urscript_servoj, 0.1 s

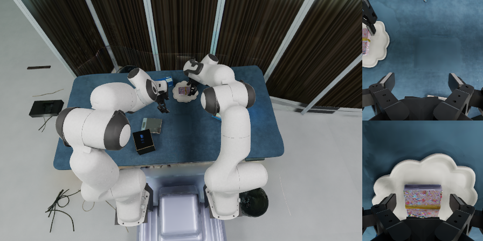R joints 2 46 4 -92 32 136 26, 683 -114 22, 0 42 -91, -100 0 0, 85. L joints 7 5 -25 -136 -38 143 57, 480 31 155, -1 -42 -91, -100 0 1, 85. Camera -165 -25 1181, 46 -2 -89, -6 -100 -1
servoj([0.0334, 0.8031, 0.0766, -1.6111, 0.5533, 2.3686, 0.4547]) # right
rq_move(0) # right
servoj([0.1200, 0.0958, -0.4352, -2.3747, -0.6565, 2.4891, 0.9969]) # left
rq_move(0) # left

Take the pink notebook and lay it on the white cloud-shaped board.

servoj([0.0244, 0.7633, 0.0689, -1.6264, 0.5485, 2.3368, 0.4546]) # right
